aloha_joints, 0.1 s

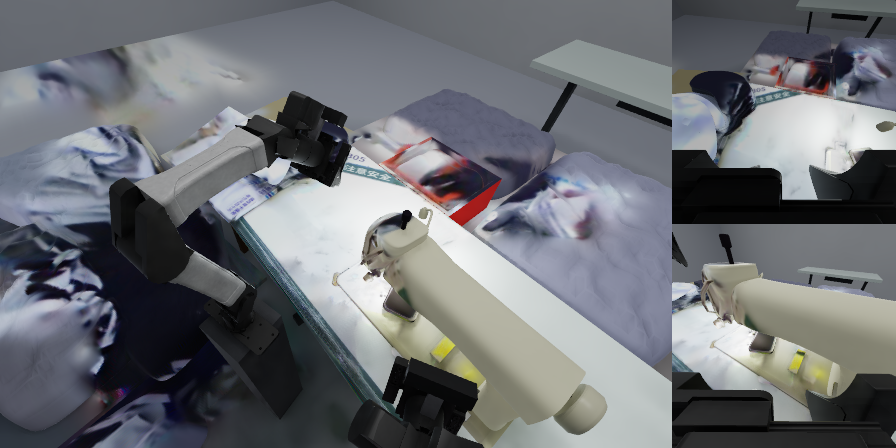R joints 96 93 58 -37 65 69, 105 -44 299, 89 22 -40, 25 -97 2, 74. L joints -1 72 71 -41 -1 0, 338 366 417, 75 0 -66, 0 -100 -1, 74. Camera -118 -3 922, 53 38 -76, 60 -80 1
[-0.016, 1.254, 1.243, -0.711, -0.014, 0.004, 1.00, 1.667, 1.625, 1.010, -0.641, 1.134, 1.209, 1.00]

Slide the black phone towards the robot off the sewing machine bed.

[-0.016, 1.254, 1.243, -0.711, -0.014, 0.004, 1.00, 1.648, 1.742, 1.062, -0.602, 1.183, 1.235, 1.00]
